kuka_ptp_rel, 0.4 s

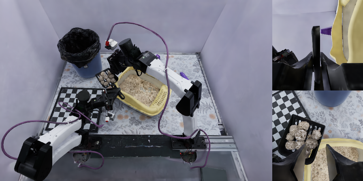R joints 49 114 119 -38 -10 -2, 339 129 289, 42 73 -53, 85 -52 -5, 38. L joints -21 48 13 33 51 94, 229 100 223, 31 -95 -3, 2 4 -100, 12. Camera -193 19 887, 54 -2 -84, -1 -100 2

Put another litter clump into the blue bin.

R: PTP_REL {A1 -2.43, A2 -3.16, A3 -2.59, A4 -7.43, A5 5.54, A6 -1.13}
R: GRIP(36.5)
L: GRIP(0.0)
